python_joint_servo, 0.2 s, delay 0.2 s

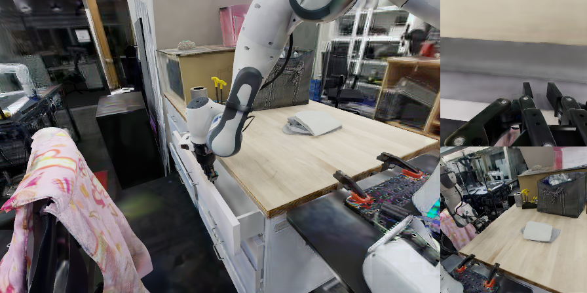R joints 34 58 0 -97 -25 159 -36, 548 356 104, 17 -9 -98, -99 -3 -17, 24. Camera -109 564 629, 81 -33 -48, -41 -91 -7
arm.servo_j([0.599, 1.010, -0.007, -1.686, -0.434, 2.770, -0.627])
arm.gripper.move(0.024)

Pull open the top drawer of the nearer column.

arm.servo_j([0.637, 1.069, 0.043, -1.594, -0.401, 2.814, -0.576])
